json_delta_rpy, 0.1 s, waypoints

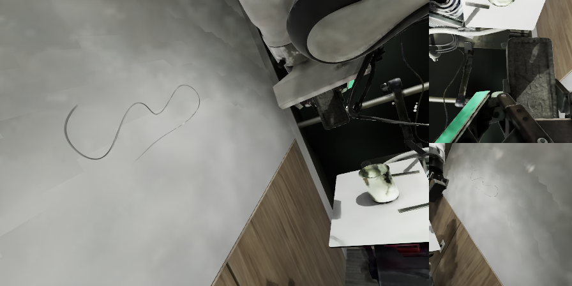R 327 46 313, 5 -64 -77, 99 11 -3, 50. Camera 239 607 434, 58 -79 -18, -77 -47 -44

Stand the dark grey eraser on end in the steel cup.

{"arm": {"position": {"x": -16.6, "y": -6.0, "z": -41.3}, "rotation": {"roll": 2.5, "pitch": 0.5, "yaw": -3.8}, "grip": 0.10}}
